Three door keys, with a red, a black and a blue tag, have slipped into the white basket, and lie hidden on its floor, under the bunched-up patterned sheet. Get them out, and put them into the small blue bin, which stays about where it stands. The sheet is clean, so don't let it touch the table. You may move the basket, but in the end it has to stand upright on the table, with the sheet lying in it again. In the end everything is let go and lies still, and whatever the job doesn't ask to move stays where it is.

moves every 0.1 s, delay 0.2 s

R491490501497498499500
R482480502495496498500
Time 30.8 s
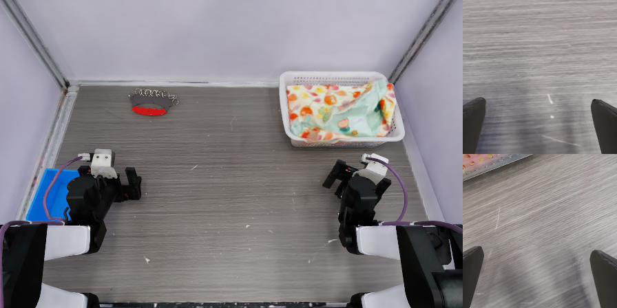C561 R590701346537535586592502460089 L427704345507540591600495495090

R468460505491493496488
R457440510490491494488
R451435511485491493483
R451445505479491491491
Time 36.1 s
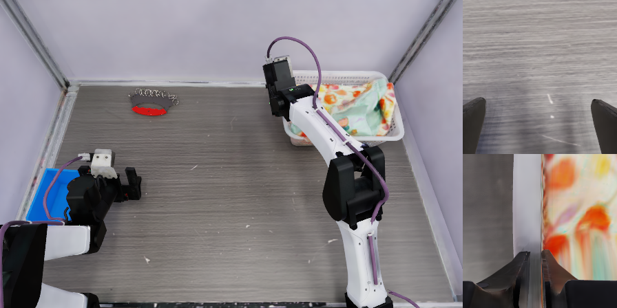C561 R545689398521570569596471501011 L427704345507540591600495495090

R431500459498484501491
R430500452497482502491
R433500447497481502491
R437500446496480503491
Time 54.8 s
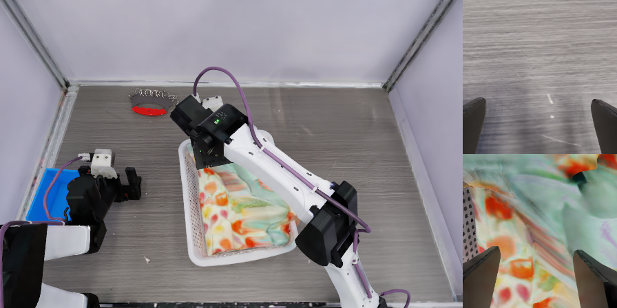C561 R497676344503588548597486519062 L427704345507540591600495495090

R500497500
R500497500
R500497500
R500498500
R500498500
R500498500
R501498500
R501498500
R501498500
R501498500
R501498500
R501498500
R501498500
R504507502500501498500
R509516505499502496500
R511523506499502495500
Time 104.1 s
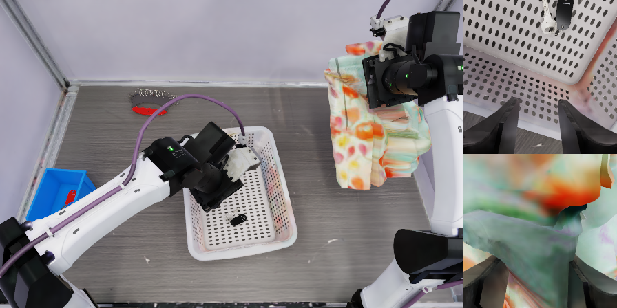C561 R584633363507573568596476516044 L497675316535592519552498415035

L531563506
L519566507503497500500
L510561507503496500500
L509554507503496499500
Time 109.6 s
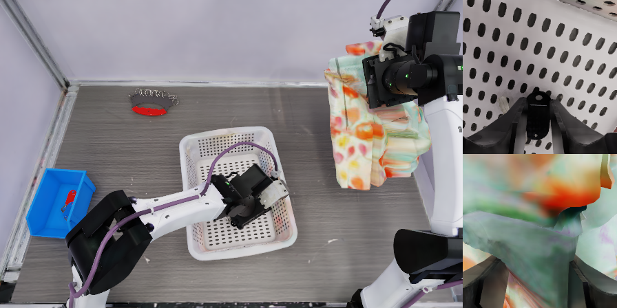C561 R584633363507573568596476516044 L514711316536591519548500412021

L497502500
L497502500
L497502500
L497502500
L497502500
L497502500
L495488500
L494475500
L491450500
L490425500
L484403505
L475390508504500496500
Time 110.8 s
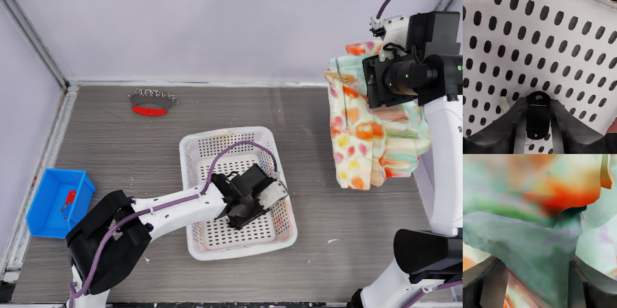C561 R584633363507573568596476516044 L512709315532593516548499412021

L449402508504492496500
L429423506503485498500
L413452503501480499500
L407472503500479500500
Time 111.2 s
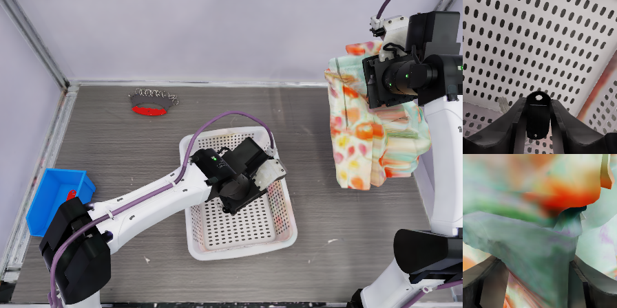C561 R584633363507573568596476516044 L506686319534592520552500414021

L407484503500478499500
L411485506502478498500
L414484507504479497500
L417482508505481497500
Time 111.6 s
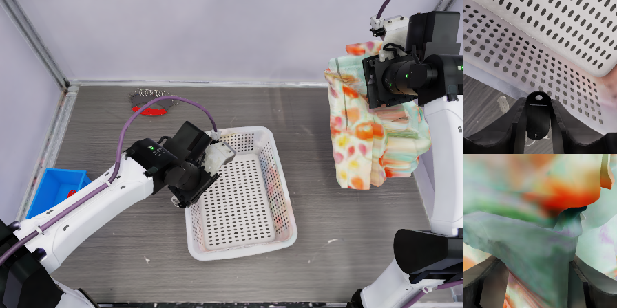C561 R584633363507573568596476516044 L477681320526593525570499429021

L418483508505482497500
L419485507505483498500
L419488505504484498500
L420488504504485498500
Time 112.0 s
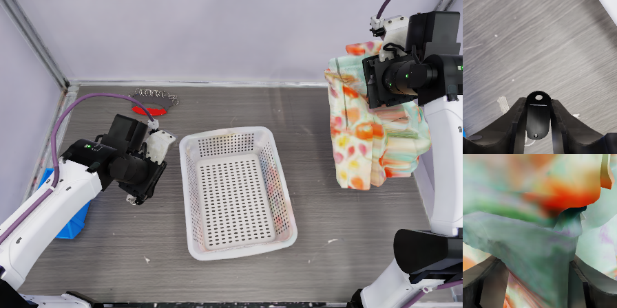C561 R584633363507573568596476516044 L449680324518593532587500450021

L420488505505486498500
L421488505505486499500
L422490506505486499500
L422491510505486499500
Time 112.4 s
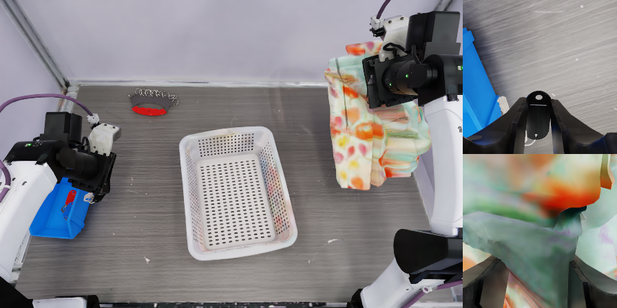C561 R584633363507573568596476516044 L422681326510593536596500473021

L434503513506489499500
L445514514507492500500
L469527513508498501500
L485537512508502501500
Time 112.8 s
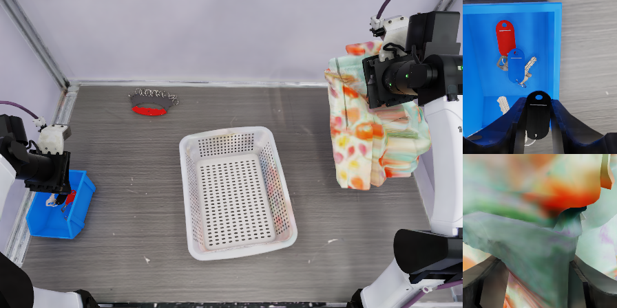C561 R584633363507573568596476516044 L397685326503594535600499494021

L495537511508503501500
L496531514509503502500
L494520517510503502500
L494514518510503503500
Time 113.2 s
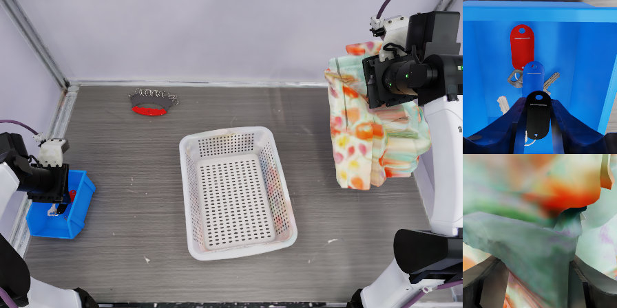C561 R584633363507573568596476516044 L393700324504594533600497496021

L494503517509503502500
L495495515509502502500
L496490511507502501500
L498489509506502501500
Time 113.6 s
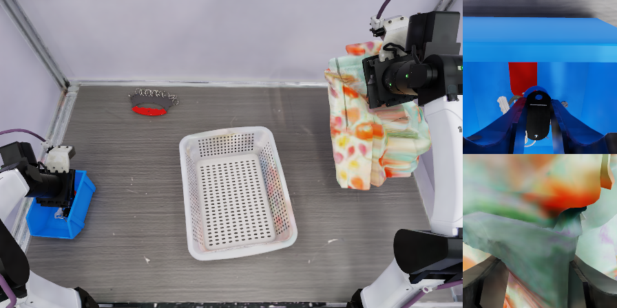C561 R584633363507573568596476516044 L392708326503593536600498496022

L498488508506502501514
L498488508505502501510
L499489507505502501508
L498489506504501501500
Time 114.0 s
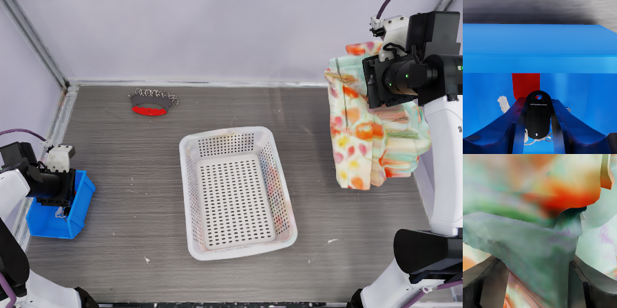C561 R584633363507573568596476516044 L392708327503593537600499495027

L498489505504501501500
L498491504503500501500
L498494503
L498497502
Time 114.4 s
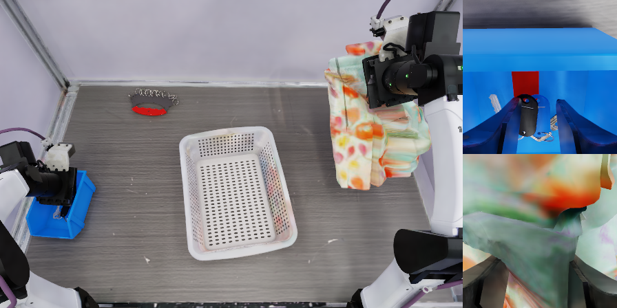C561 R584633363507573568596476516044 L392707328503592540600499494032

L498499502
L498499502
hold
hold
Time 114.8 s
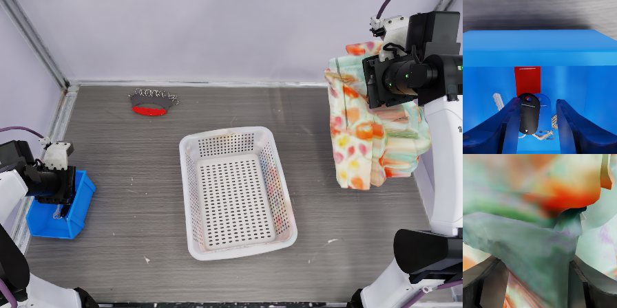C561 R584633363507573568596476516044 L392705329503591541600500494032

L501502498
L501503498
L501502498
L501502498
L501502498
L501502498
L501502498
L501502498
L501502498
L501502498
L500502498
L500502499
L500502499
L500502499
L500502499
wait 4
R485500497501499501490 L500486500502500500500
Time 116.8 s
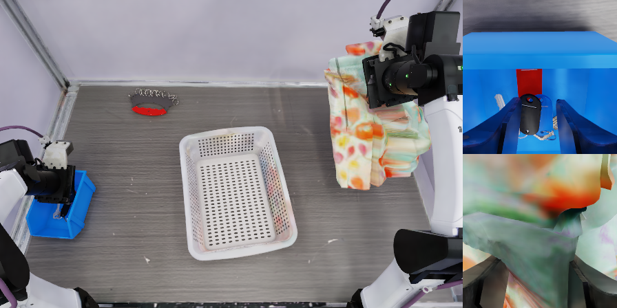C561 R584633363507573568596476516044 L391705329503591541600500494032

R471500494 L500471500504500500500
R452500491503498501490 L500453499506500500500
R440496488505498502490 L498434500510500500500
R437493487507500502490 L498425496512501500500
R440490487508502503490 L500427488512502499500
